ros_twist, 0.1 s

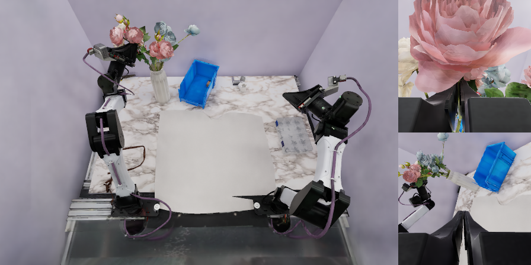R 340 -300 351, 85 52 -7, 24 -51 -83, 0. L 566 290 402, 68 -41 61, -64 -74 21, 0. Camera -165 45 970, 49 -2 -87, -2 -100 1

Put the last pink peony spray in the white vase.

right_twist: {linear: {x: 0.000, y: 0.000, z: 0.000}, angular: {x: 0.00, y: 0.00, z: 0.00}}
right_gripper: {position: 0.000}
left_twist: {linear: {x: 0.021, y: -0.022, z: -0.063}, angular: {x: 0.06, y: 0.08, z: 0.01}}
left_gripper: {position: 0.000}
